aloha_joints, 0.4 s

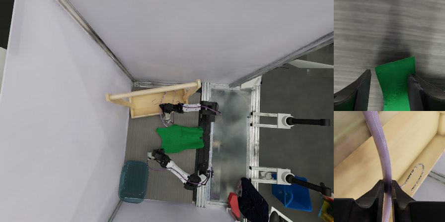R joints -2 101 48 14 -8 -90, 457 -333 68, 77 11 -63, 63 -3 77, 11. L joints -26 127 97 -41 -12 -31, 432 114 25, 38 5 -92, 12 -99 0, 40. Camera 388 -219 1258, 0 -6 -100, -100 -7 0
[-0.450, 2.208, 1.691, -0.713, -0.218, -0.541, 0.44, -0.040, 1.761, 0.840, 0.237, -0.139, -1.569, 0.12]

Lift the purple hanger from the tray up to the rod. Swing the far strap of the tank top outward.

[-0.433, 2.195, 1.676, -0.738, -0.255, -0.653, 0.00, -0.039, 1.723, 0.866, 0.177, -0.136, -1.562, 0.00]
